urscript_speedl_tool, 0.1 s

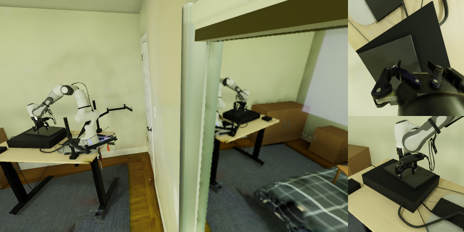R -1517 869 1703, 7 100 6, -48 9 -87, 84. Camera 999, 0 37 93, 100 0 0

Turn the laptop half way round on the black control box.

speedl(in_tool([0.136, -0.045, 0.013, 0.08, 0.02, 0.37]), a=5)
rq_move(0)
